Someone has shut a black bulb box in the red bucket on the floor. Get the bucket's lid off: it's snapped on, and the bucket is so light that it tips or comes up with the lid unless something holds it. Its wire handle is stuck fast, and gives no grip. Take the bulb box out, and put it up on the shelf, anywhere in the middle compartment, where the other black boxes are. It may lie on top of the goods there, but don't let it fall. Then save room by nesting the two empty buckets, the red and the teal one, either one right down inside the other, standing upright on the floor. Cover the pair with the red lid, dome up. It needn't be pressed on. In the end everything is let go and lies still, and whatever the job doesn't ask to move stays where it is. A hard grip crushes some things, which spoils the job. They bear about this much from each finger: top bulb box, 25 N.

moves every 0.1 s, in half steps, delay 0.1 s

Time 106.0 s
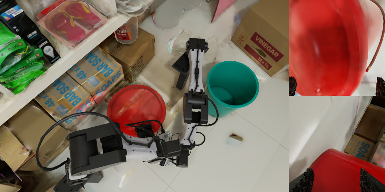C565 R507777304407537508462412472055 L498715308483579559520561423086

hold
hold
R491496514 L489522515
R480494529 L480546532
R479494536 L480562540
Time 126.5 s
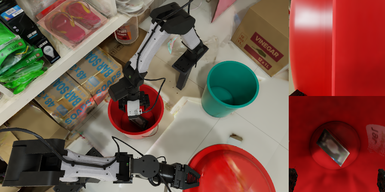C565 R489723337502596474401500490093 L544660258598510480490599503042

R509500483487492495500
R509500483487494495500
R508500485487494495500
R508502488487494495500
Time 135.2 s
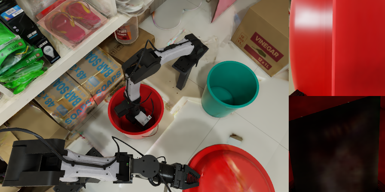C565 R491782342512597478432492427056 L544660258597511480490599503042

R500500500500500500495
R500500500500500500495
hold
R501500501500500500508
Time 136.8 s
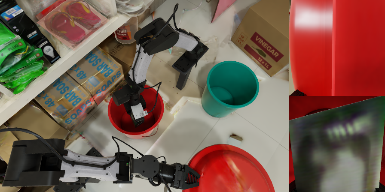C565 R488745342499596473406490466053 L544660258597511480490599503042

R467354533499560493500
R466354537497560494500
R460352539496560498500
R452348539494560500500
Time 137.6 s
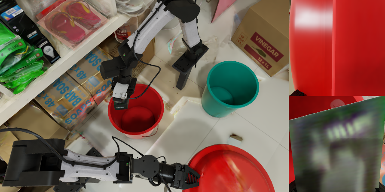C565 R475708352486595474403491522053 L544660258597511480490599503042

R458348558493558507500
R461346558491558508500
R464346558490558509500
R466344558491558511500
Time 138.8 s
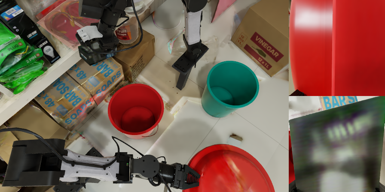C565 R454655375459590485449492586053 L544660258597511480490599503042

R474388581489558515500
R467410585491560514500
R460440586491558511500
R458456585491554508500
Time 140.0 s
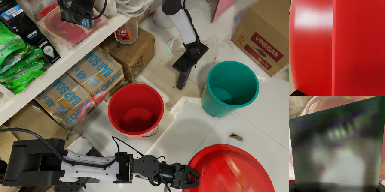C565 R434639406448585507512499599053 L544660258597511480490599503042

R477486537499522514500
R489490524501514516500
R492496518502510514500
R498490515501510513500
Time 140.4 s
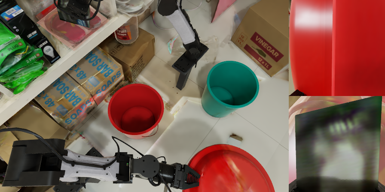C565 R430644410448585511520500598053 L544660258597511480490599503042

R507482513502508511500
R509478513501508510500
R509484513501506510500
R509488513501506507500
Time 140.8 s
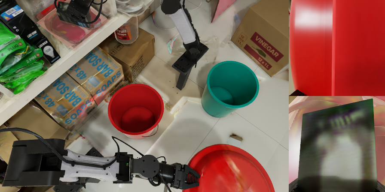C565 R429646410446583511521501598053 L544660258597511480490599503042

R509492513503506506500
R511496512501506504500
R511496512501506504500
R511494512503506503500
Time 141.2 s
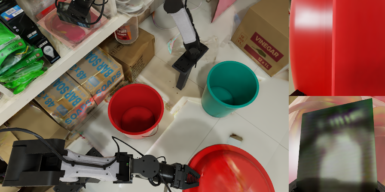C565 R429646410444582511521501598053 L544660258597511480490599503042

R511494512501506501500
R511494512501506501500
R511494512501506501500
R511494512501506501500
R511494512501506501500
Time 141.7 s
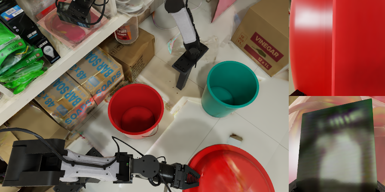C565 R429646410444582511521501598053 L544660258597511480490599503042

R511494512501506501500
R511494512503506500515
R511492512503506500515
R511492512500506500525
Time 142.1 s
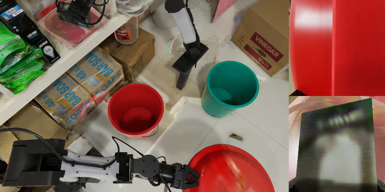C565 R429647411444582512521501598063 L544660258597511480490599503042

R509484510501506501516
R505476509501504504512
R504472507501504504505
R523430501501502507500
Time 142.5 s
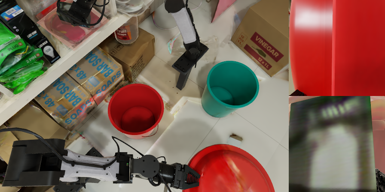C565 R431648411446583513523500597085 L544660258597511480490599503042

R543386496501502507500
R559376484504494507500
R573400473507488502500
R579454471509484486500
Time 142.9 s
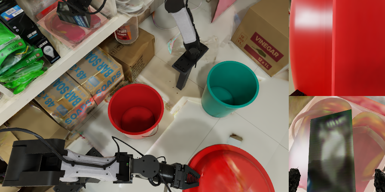C565 R435634411443581513524501597086 L544660258597511480490599503042

R588474460512476484500
R591472451513468488500
R590474450516466491500
R590482450514464492500
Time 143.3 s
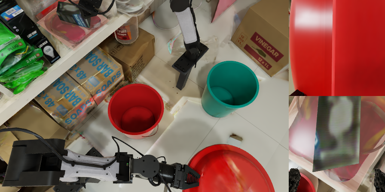C565 R445634407451586512517496599086 L544660258597511480490599503042

R583492451514462492500
R574502456515464489500
R570506455513462491500
R571510453513462491500
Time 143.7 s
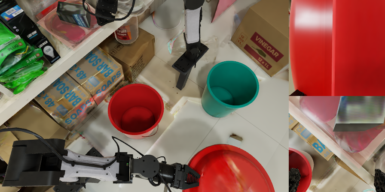C565 R459636400456590509501490600086 L544660258597511480490599503042

R573512458513464491500
R571508456512462495500
R573512458512462495500
R571514459510462493500
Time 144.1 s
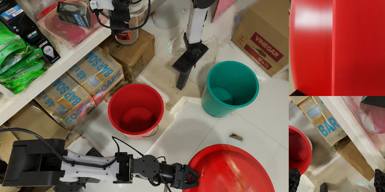C565 R471643393465593507481486597086 L544660258597511480490599503042

R567514460510462496500
R568516462510462496500
R569518463510462496500
R568516462509462498500
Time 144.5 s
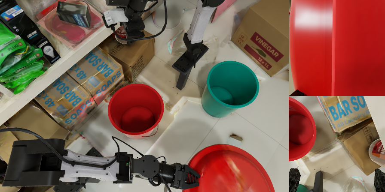C565 R482648388471595506466484593086 L544660258597511480490599503042

R567518463507462499500
R565522465507462499500
R565524465506460500500
R564524466504460502500
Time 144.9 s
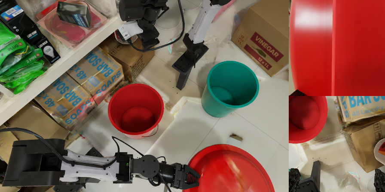C565 R496655382477597505447483583086 L544660258597511480490599503042

R561524466504462502500
R558524466504462502500
R560526464503460500500
R557528467501462501500
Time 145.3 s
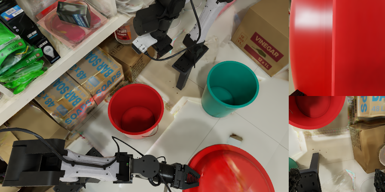C565 R508662378481598505432483572086 L544660258597511480490599503042

R559530470500462500500
R561530469500462500500
R559528467499462499500
R561530466499462496500
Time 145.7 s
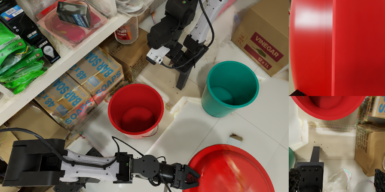C565 R519669374484599505419484557086 L544660258597511480490599503042

R562534467499464496500
R561532469497466494500
R565534470496466493500
R569534469493466493500
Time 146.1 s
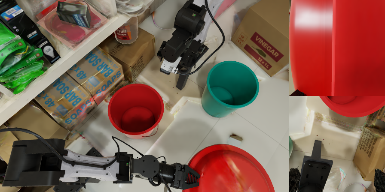C565 R529677371487599507409485539086 L544660258597511480490599503042

R566532469493468493500
R569534469493468490500
R572534469495470488500
R569534472495472488500
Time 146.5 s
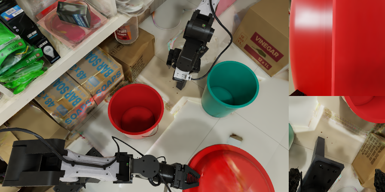C565 R539683369489599507403487521086 L544660258597511480490599503042

R573534473493470487500
R576538473495470486500
R575536475498470486500
R577540475498470486500
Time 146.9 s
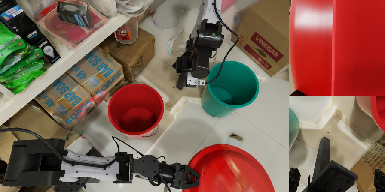C565 R549689367491599506401491506086 L544660258597511480490599503042

R579542476496470484500
R579540479496470484500
R582540479498470483500
R586540478498468483500
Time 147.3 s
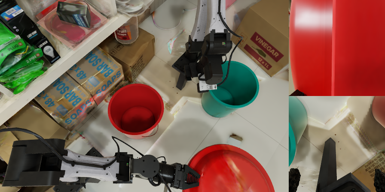C565 R561697365495600506401496486086 L544660258597511480490599503042

R583540481498470483500
R586540484498470483500
R587538485497470481500
R585536487498470483500
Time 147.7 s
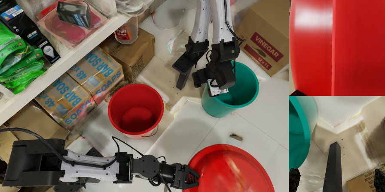C565 R572704364498600507405501469086 L544660258597511480490599503042

R566524489498480486500
R558520490498484486500
R554518494498484486500
R552518498499484487500
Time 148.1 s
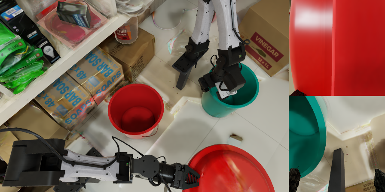C565 R580709362501600506409504458086 L544660258597511480490599503042

R548516499500486489500
R543512499500488489500
R538510500502488490500
R537510502502490490500
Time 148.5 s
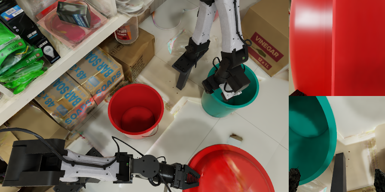C565 R584711362503600505412505452086 L544660258597511480490599503042

R535510503503490492500
R535508503503490492500
R532506503502490493500
R528502501502492493500
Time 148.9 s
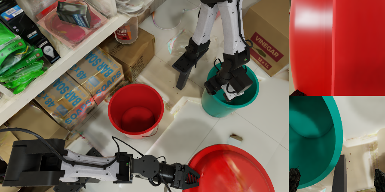C565 R587713362504600506414506449086 L544660258597511480490599503042

R523500501502494493500
R520500501502496493500
R518498502502496493500
R518498502502496493500
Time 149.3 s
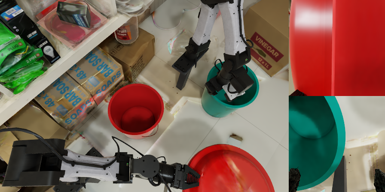C565 R588713362504600505415507447086 L544660258597511480490599503042

R515498502503496494500
R511498500
R509498498
R506496495
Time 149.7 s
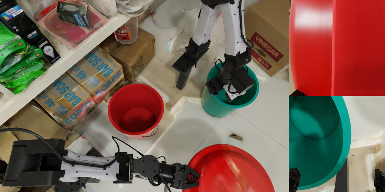C565 R590714363506600507416509447086 L544660258597511480490599503042

R505496493
R505496493
R502496493
R502498496
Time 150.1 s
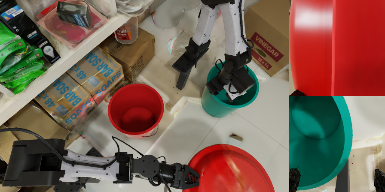C565 R590714363507599507416510446086 L544660258597511480490599503042

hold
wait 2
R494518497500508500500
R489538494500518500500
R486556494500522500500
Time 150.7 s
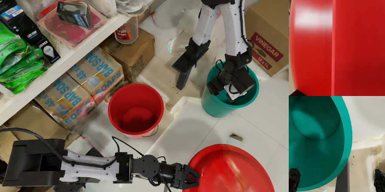C565 R591714362507600507416510447086 L544660258597511480490599503042

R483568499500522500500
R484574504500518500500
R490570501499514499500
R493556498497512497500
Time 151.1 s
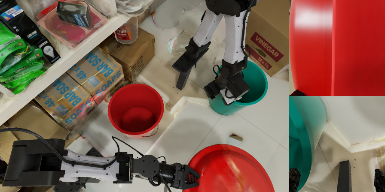C565 R590724362507599508413509451086 L544660258597511480490599503042

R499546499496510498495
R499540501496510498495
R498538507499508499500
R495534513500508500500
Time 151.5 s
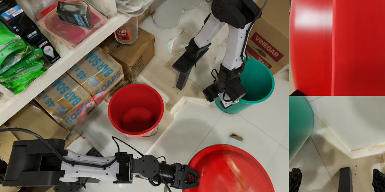C565 R590730360508600506412509453083 L544660258597511480490599503042

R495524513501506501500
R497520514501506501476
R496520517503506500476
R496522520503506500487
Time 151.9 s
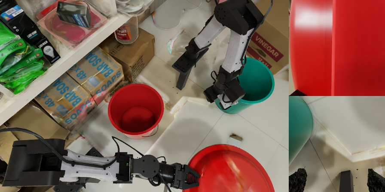C565 R591734360508600505412509454071 L544660258597511480490599503042

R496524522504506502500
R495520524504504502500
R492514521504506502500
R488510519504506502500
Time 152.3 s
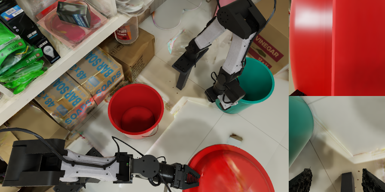C565 R592736360508600505412510454059 L544660258597511480489599503042

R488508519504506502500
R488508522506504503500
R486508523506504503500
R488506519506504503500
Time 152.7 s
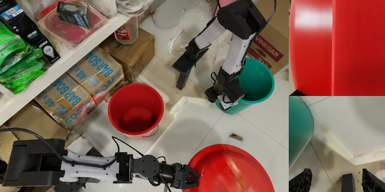C565 R592737360509600504412510454059 L544660258597511480489599503042

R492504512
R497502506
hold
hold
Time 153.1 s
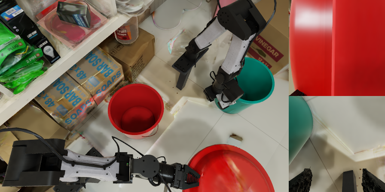C565 R591737362508600506411510456059 L544660258597511480489599503042

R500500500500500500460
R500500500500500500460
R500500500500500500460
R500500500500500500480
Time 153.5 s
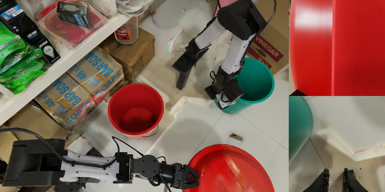C565 R591737363508600506411510456020 L544660258597511480489599503042

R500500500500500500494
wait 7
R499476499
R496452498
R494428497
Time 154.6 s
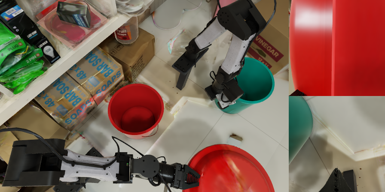C565 R591737363508600506411510456000 L544660258597511480489599503042

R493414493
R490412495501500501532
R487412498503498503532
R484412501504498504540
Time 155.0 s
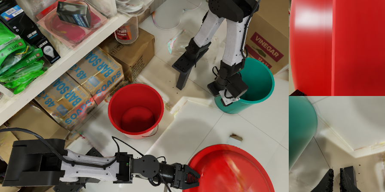C565 R592726362509599504411510456021 L544660258597511480489599503042

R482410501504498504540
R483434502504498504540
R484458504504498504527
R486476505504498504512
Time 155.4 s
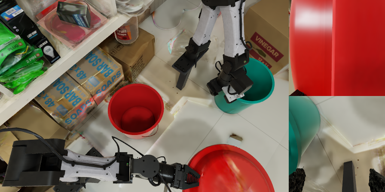C565 R591716361509599504411510456079 L544660258597511480489599503042

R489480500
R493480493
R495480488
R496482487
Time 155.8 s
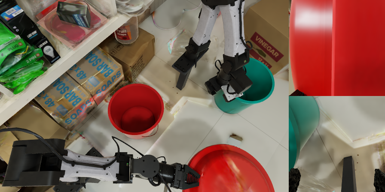C565 R590716363508599508411510456086 L544660258597511480489599503042

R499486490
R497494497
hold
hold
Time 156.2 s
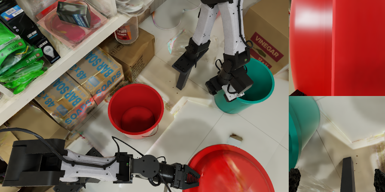C565 R590713362508599506411510455086 L544660258597511480489599503042

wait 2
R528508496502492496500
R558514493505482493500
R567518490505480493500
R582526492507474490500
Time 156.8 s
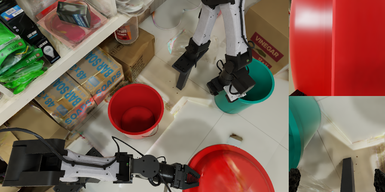C565 R591713361508599507412510454086 L544660258597511480489599503042

R591530492506472486500
R585530492506476486500
R588536492506474483500
R591542492506474483500
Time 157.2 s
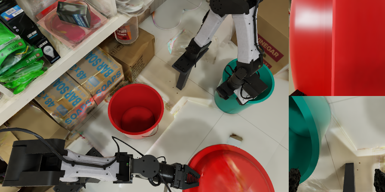C565 R603717360509599512420514442086 L544660258597511480489599503042

R581542496508476485500
R564556504505484487500
R544562509503492489500
R531564513503496492500
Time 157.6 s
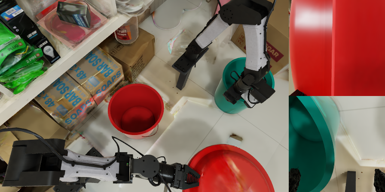C565 R612722358511598515426518435086 L544660258597511480489599503042

R526562517503496492495
R520558519503498494495
R517554525503498494500
R515550525504500496500
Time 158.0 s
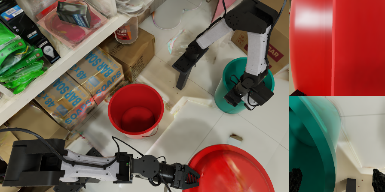C565 R615728358513598514428519433082 L544660258597511480489599503042

R512544525506500497500
R510540523507502496477
R509540527507502496477
R509540527506502497487
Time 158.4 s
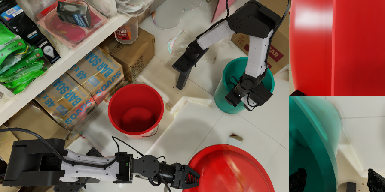C565 R616732358513598513428519433066 L544660258597511480489599503042

R509542530507500499500
R506538530507500499500
R504532528507502499500
R502526526507502499500
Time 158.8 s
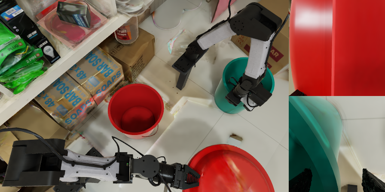C565 R617734359514598513429519433059 L544660258597511480489599503042

R500524527507502499500
R500524527508500500500
R499524528508500500500
R499520525508500500500
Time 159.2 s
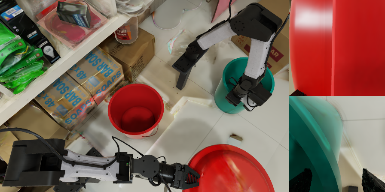C565 R617735359514598513428519433059 L544660258597511480489599503042

R499512517
R503504506
hold
hold
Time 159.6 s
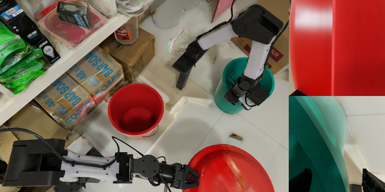C565 R617737362514598516428521434059 L544660258597511480489599503042

hold
hold
R500500500500500500460
R499500499500500500460
